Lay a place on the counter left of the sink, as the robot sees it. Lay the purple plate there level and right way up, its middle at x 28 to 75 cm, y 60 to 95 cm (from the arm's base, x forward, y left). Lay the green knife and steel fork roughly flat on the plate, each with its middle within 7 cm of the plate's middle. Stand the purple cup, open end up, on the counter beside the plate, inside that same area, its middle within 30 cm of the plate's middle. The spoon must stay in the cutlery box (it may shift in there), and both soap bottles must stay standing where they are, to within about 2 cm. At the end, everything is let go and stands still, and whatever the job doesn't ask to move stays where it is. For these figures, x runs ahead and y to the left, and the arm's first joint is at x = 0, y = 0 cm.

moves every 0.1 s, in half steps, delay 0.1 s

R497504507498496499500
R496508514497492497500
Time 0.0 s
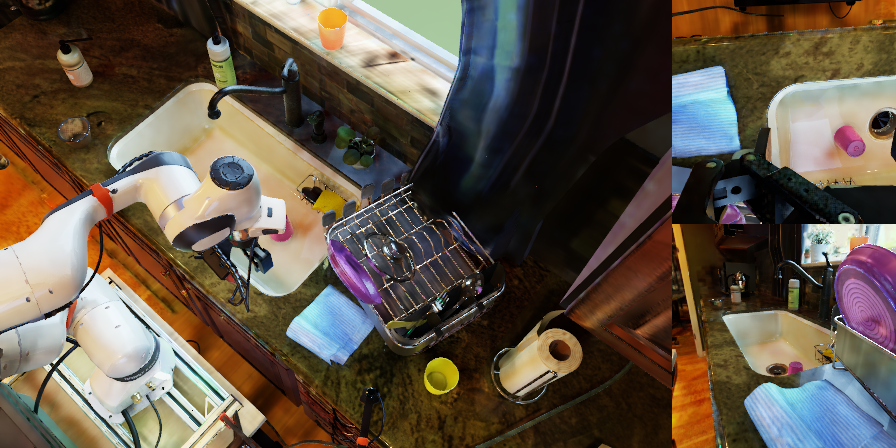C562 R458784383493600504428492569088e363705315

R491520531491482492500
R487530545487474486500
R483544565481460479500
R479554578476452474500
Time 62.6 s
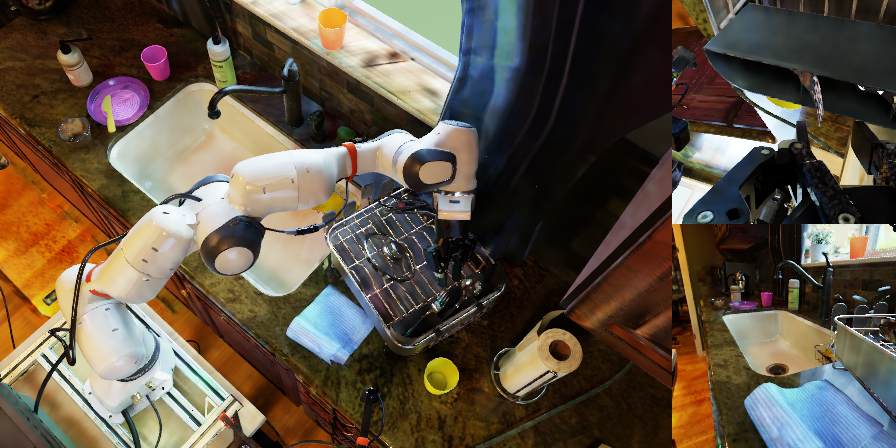C562 R569798372503576435583535544038e453739380

R490546467
R491536475
R491526481
R495516487504500495500
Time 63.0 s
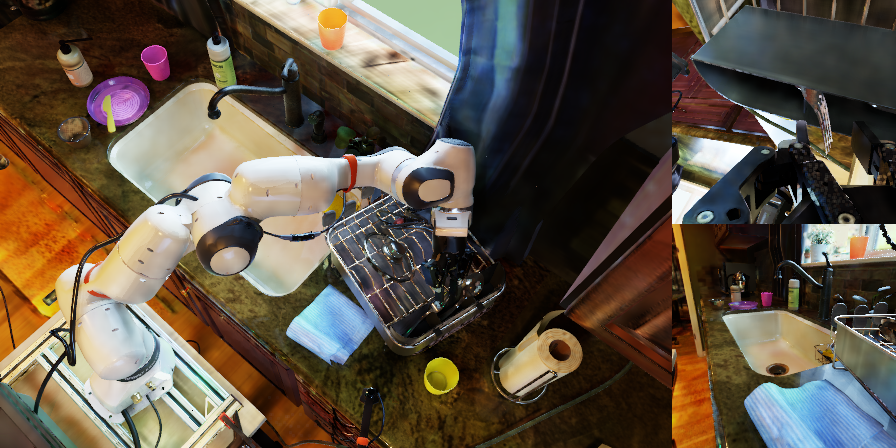C562 R568806367502575434583535543038e452737379

R497510492502500494500
R498504495502500494500
R501500498502500494500
R502498501502498494461
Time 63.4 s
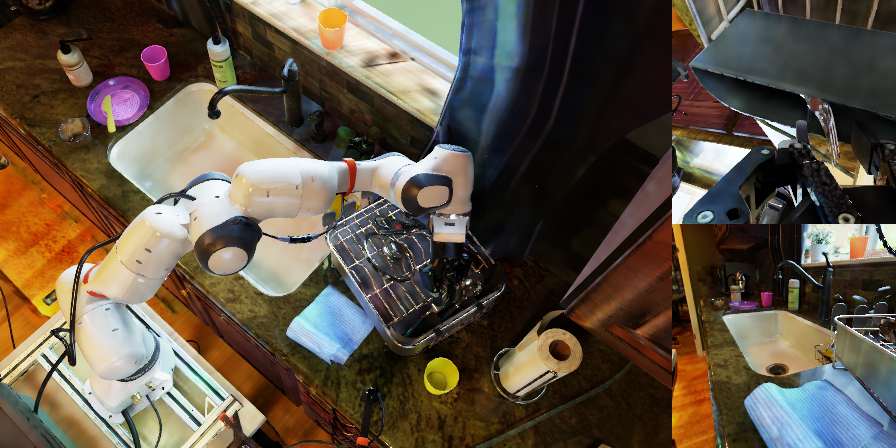C562 R567808366502576435583535543038e452736379

R502496501502498494461
R502496501502498494464
R502496501502498494473
R499496502502500496482
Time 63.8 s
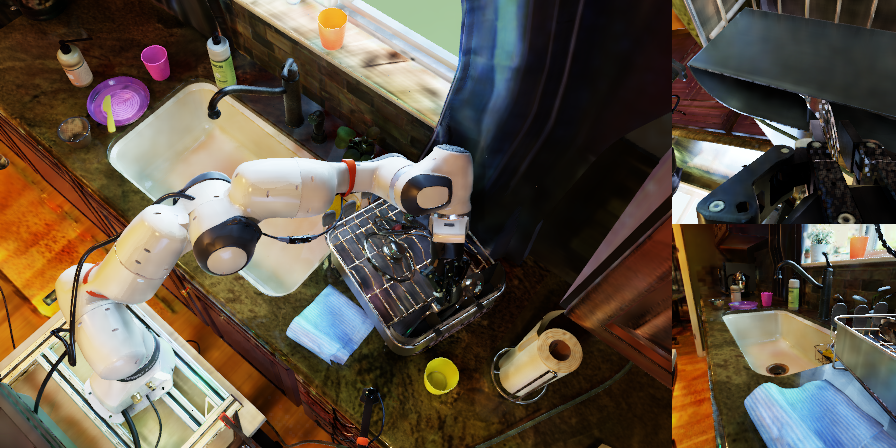C562 R567808366503576435583535544013e451735378

R499498502503500497491
hold
R501506503
R503504503
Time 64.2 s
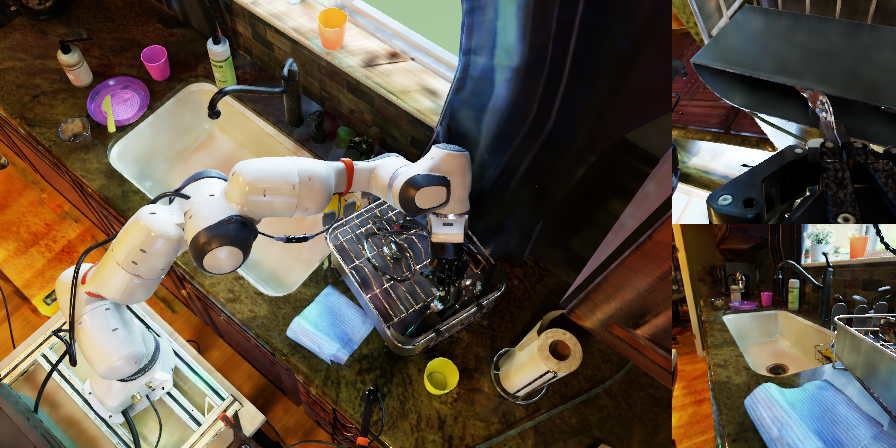C562 R567807365504576435583533544003e450733378

R504500506
R508486508
R510470511
R514442513502500496497
R515420515502500494497
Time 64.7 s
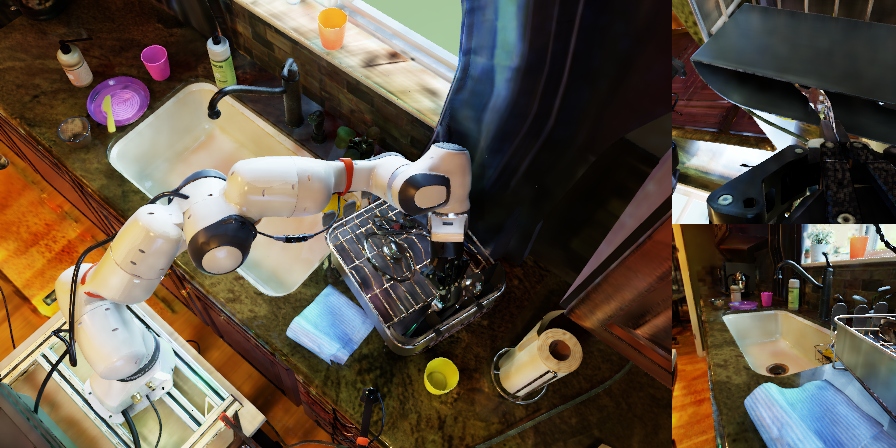C562 R568805366505576436584532544003e450732378

R510392513502502490498
R501372509503502488498
R490360502504502486498
R479358498503502484498
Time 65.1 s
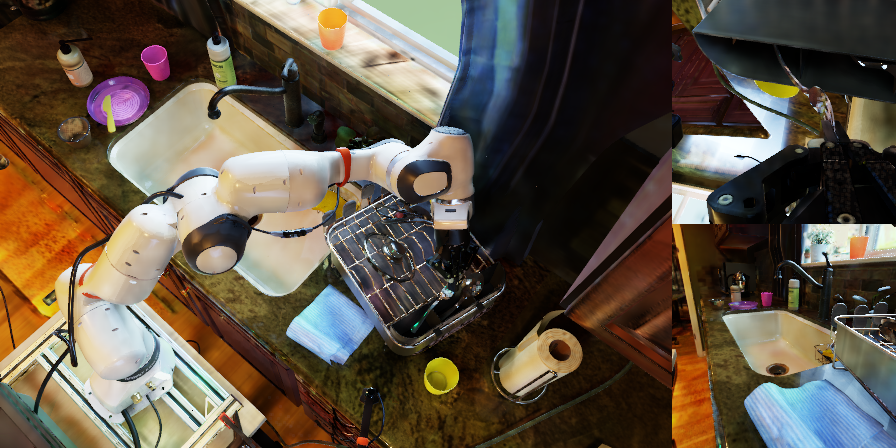C562 R570792369511578438585524546003e448729377

R471372492503502484498
R464392489502502486498
R468424488502502490498
R477448488501502494498
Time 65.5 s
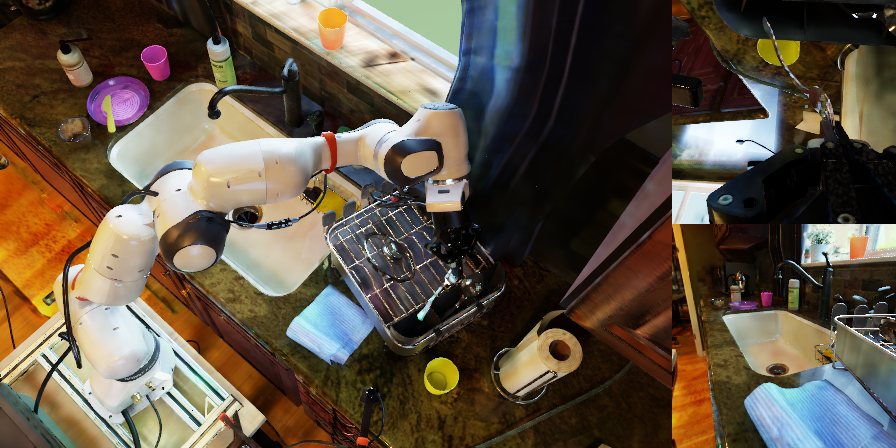C562 R568773369519578440588514546003e441720374

R486472487
R494486489
R499492491
R503494493
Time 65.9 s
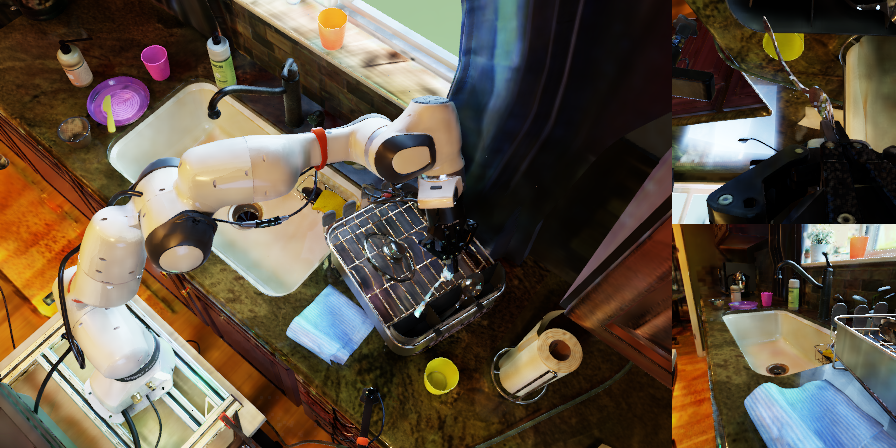C562 R565769368520579442588512546003e437716372

R503490493
R504490495
R503492497
R503494499
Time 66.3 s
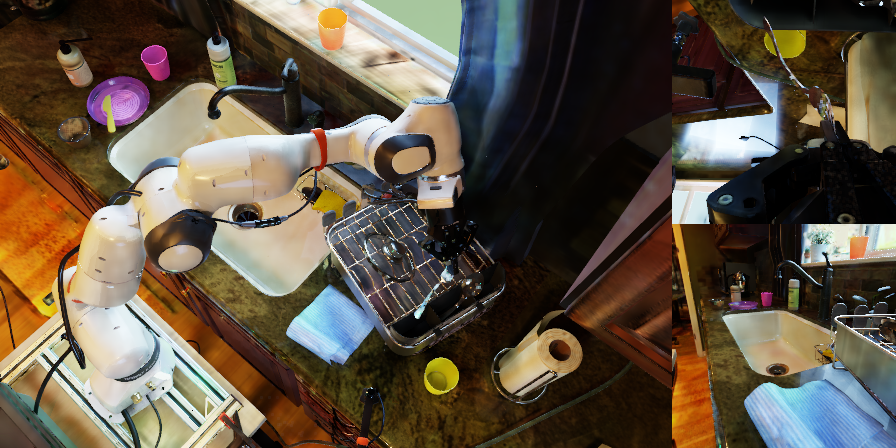C562 R565769368520578441588512545003e437716372

R503496499
R502498501
R504498502
hold
hold
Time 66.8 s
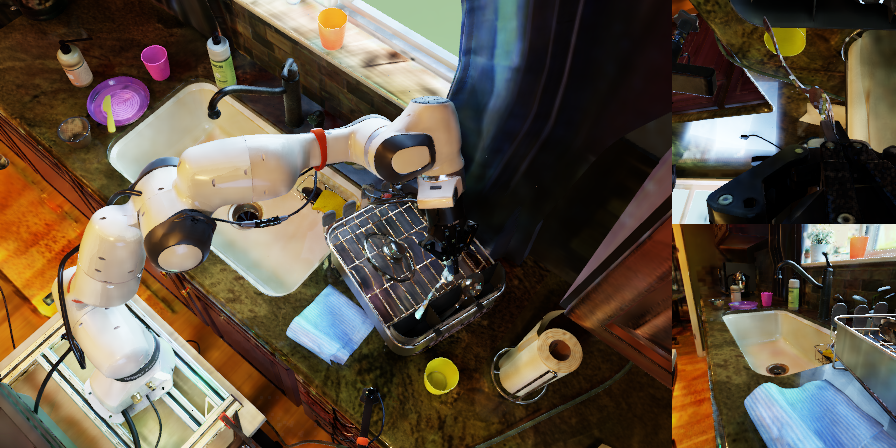C562 R565768368520578440588512545003e437716372

hold
hold
hold
hold
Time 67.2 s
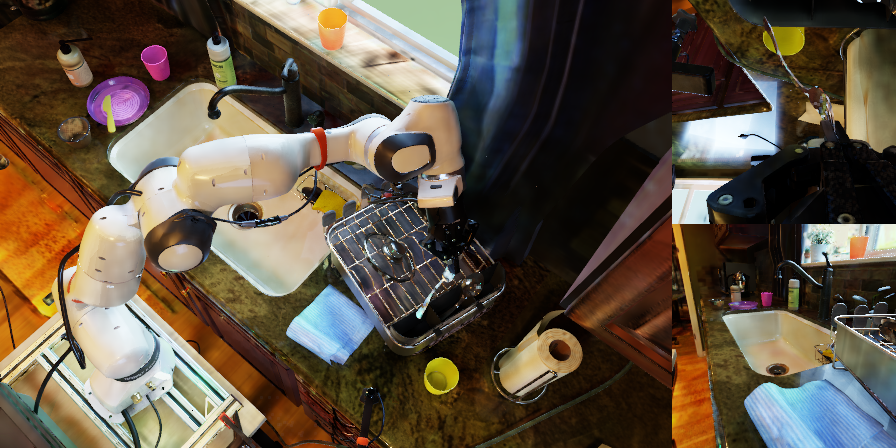C562 R566768368520578440588512546003e437716373

hold
hold
hold
hold
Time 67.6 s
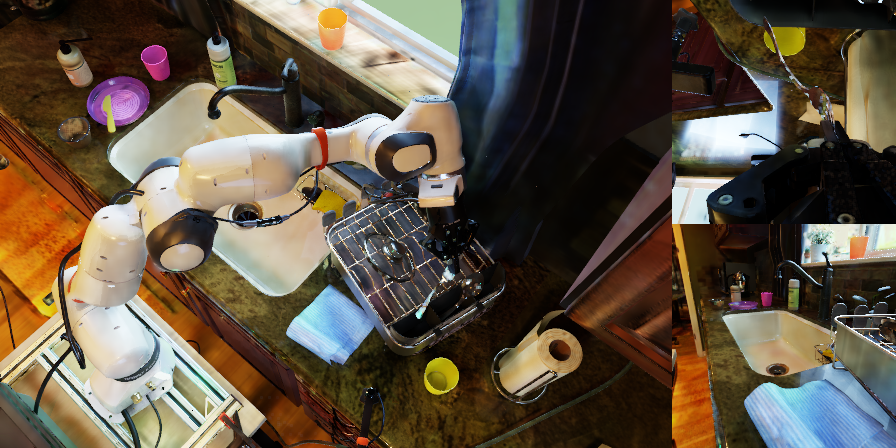C562 R566768368520577440588513546003e437716373

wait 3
R489498504
R480496511
R455490524503504503498
R430484537505506509498
R393472556506510511498
R369466572510512513498
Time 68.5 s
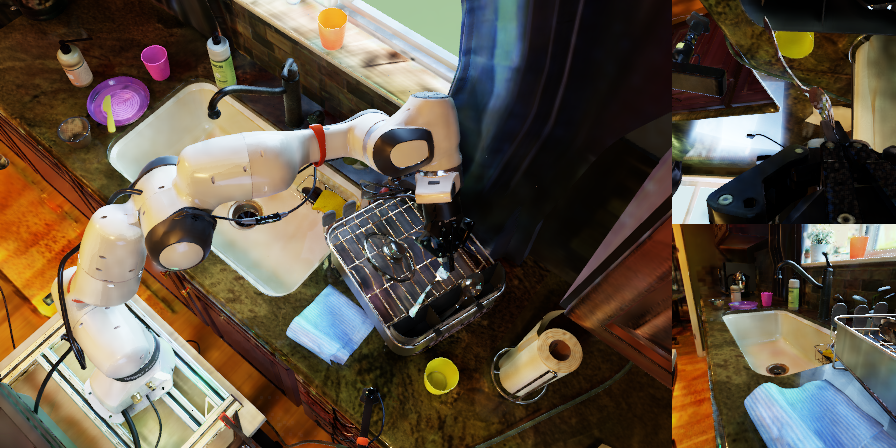C562 R561767369516577439588516544003e436716374

R341460586513516514498
R323462594515518515498
R312466593517520516498
R308470592516522518498
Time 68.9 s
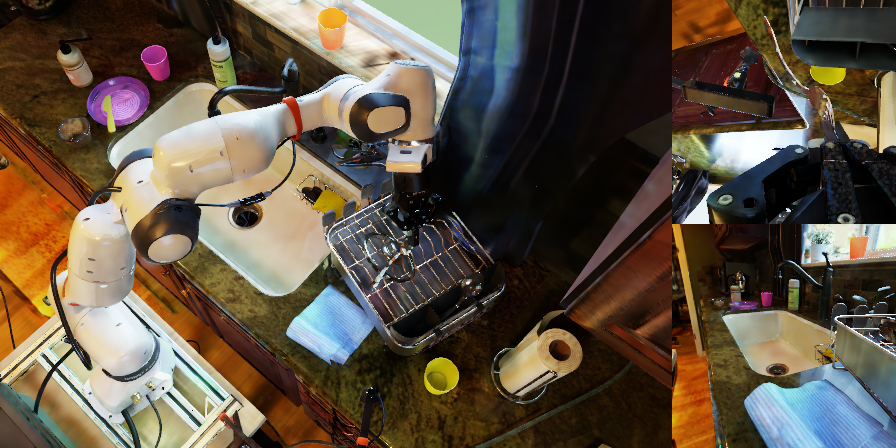C562 R542760382506580440589523539003e429712374

R310484588518526519498
R312498587517530521498
R318518585519538521498
R320534584520542524498
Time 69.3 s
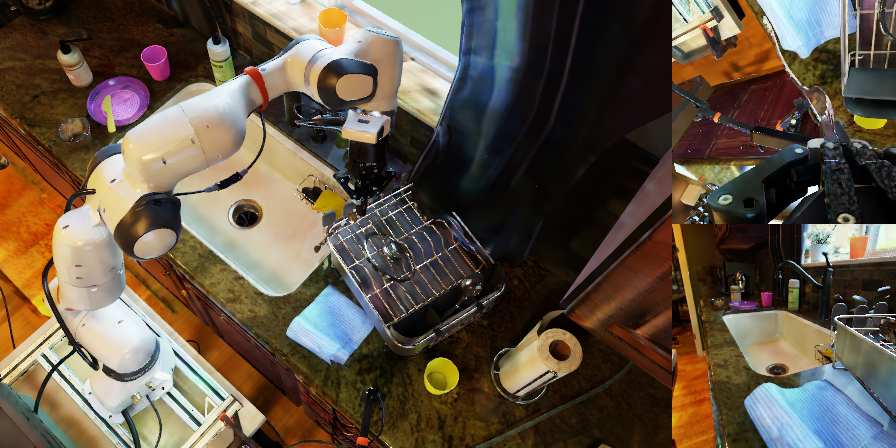C562 R515756396490584446590530530003e422707374

R321554582520550524498
R322566580521556527498
R320574579521560527498
R316576578520562528498
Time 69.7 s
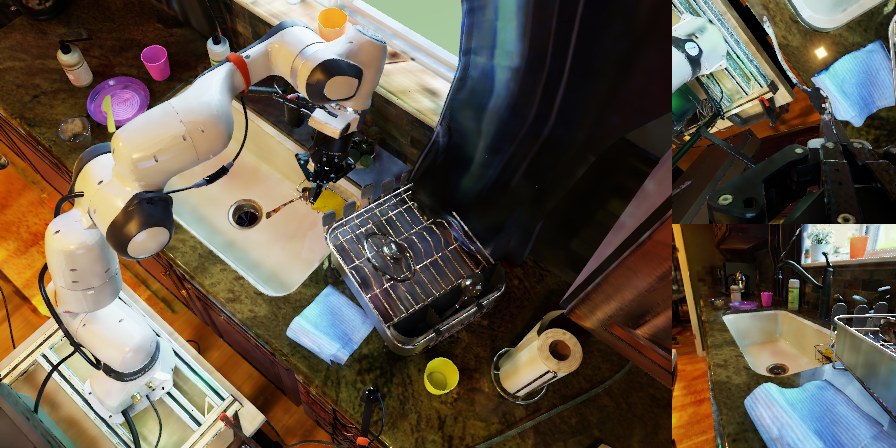C562 R492763410467585460590541513003e418705372

R314576577520564528498
R316580580521566527498
R313580581522566525498
R311580580521566527498
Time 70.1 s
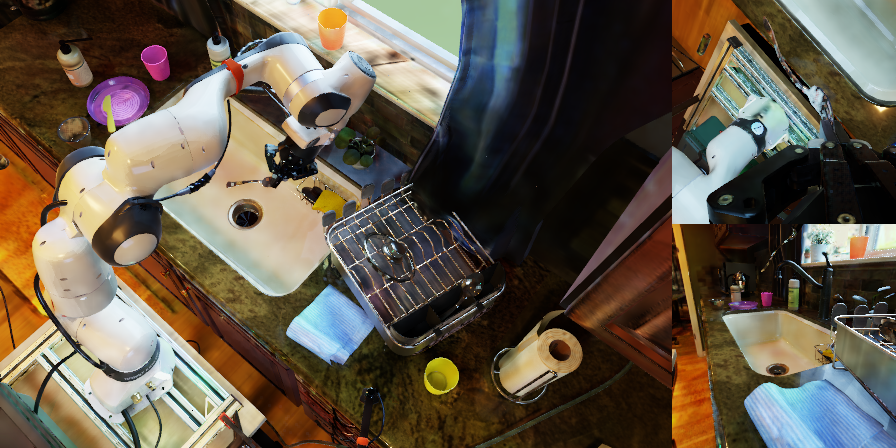C562 R469774423445581480583555493003e414702368

R308578576520564524498
R306576576518564523498
R305572573514560519498
R307570569512558518498
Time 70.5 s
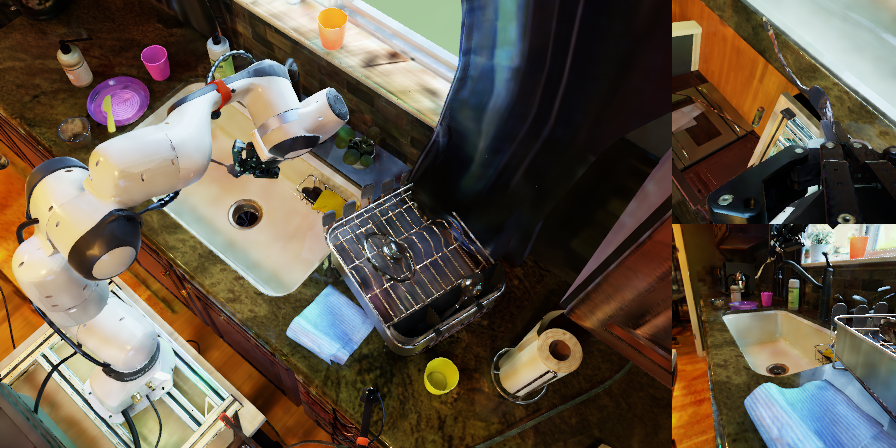C562 R445786438432573505571567479003e406698360

R308566568509552515498
R313566565507550514498
R316564563503548512498
R323566561503546512498
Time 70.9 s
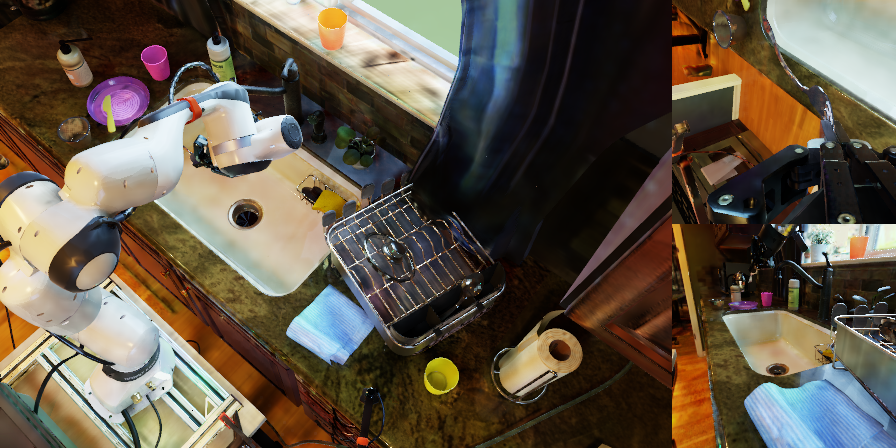C562 R418796452429566525559575471003e399696353

R329566559502546512498
R334566557502546512498
R343568557500544511498
R352570560501540509498
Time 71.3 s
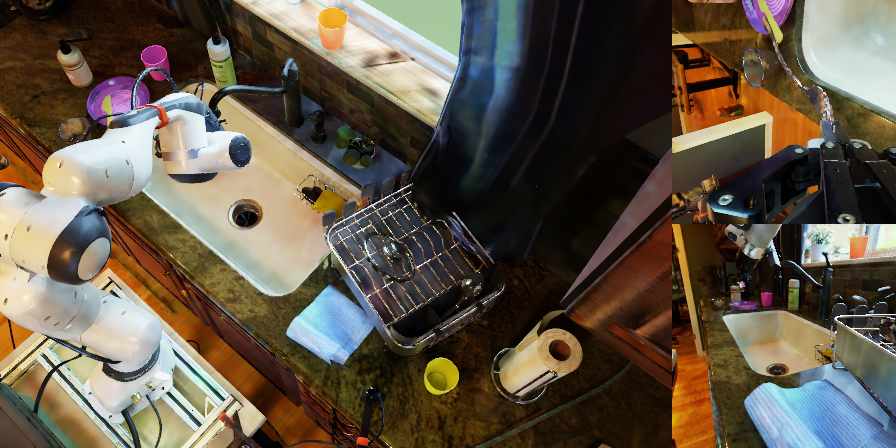C562 R391805465430559541547581464003e394695353

R371576573499534508498
R389584587497528507498
R412592608495522507498
R431596631495518507498
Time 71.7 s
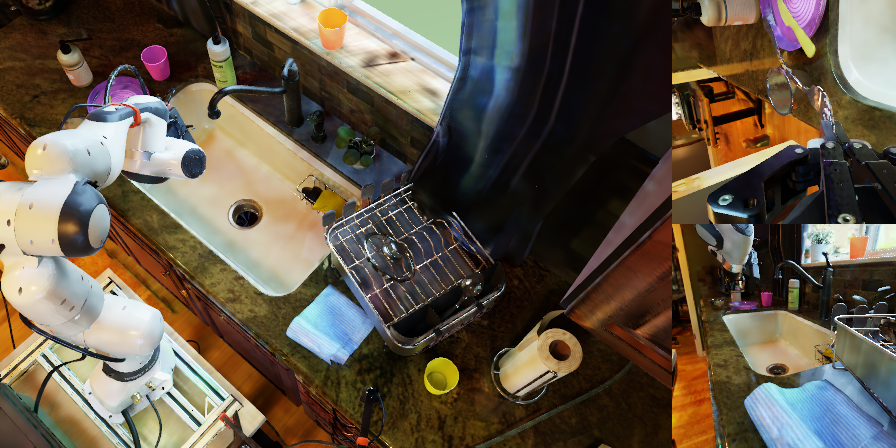C562 R368813477434553552536584460003e391697362

R449598648493514506498
R463602656493510506498
R475600644491508505498
R482598627492508503498
